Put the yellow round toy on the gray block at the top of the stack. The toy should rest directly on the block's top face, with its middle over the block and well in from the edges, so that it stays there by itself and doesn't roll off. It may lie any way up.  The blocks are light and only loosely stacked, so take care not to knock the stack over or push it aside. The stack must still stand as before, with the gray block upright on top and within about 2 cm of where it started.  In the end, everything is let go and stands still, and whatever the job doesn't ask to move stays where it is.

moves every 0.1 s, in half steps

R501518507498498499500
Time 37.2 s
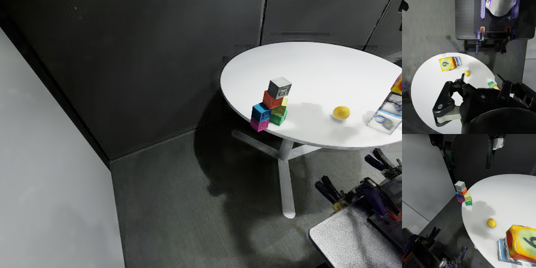C546 R636555382513598485409506459088e646454278

R503536515494496499500
R505570534490492497500
R507600553487490498500
R511632575487488498500
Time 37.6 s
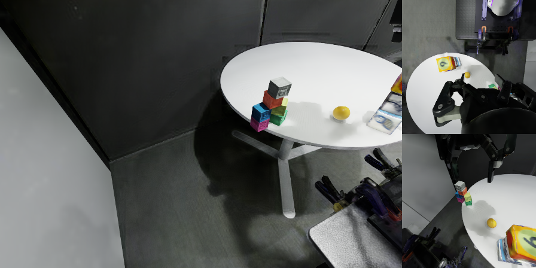C546 R636564384515597482410505456088e643455286

R514652592486486497500
R515666604483486498500
R514672610483486498500
R513674612482486500500
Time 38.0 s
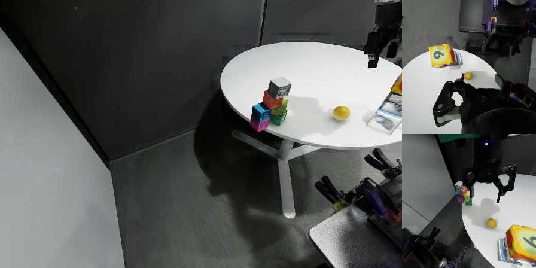C546 R638587394519595475414504450088e637462308

R513676612484488501500
R511678606486490502500
R509680601488490501500
R505666588492494503500
